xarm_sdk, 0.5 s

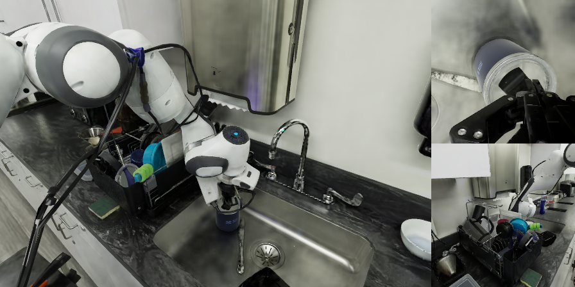R 648 -120 -26, 22 22 -95, 59 75 31, 0. Camera 71 -454 606, 73 46 -51, 52 -85 -3
arm.set_servo_cartesian([647.7, -120.4, -25.8, 161.9, 1.8, 141.0])
arm.set_gripper_position(0)

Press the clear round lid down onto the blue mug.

arm.set_servo_cartesian([625.1, -115.3, 63.2, 161.8, 1.6, 141.1])
arm.set_gripper_position(538)
